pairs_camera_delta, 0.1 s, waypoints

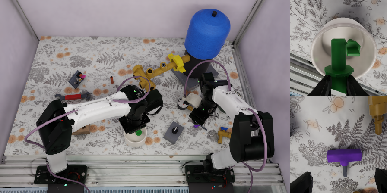R 246 93 978, -3 50 86, 66 -64 39, 66. L -45 130 887, -5 50 87, 87 -41 28, 18. Camera 956, 4 -49 -87

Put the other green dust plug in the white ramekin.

R: position x=+0 y=+1 z=-1 rotation rx=-0.3 ry=+0.3 rz=-0.2 grip=+1 | L: position x=+3 y=+2 z=+16 rotation rx=+0.1 ry=+0.2 rz=+0.0 grip=-18
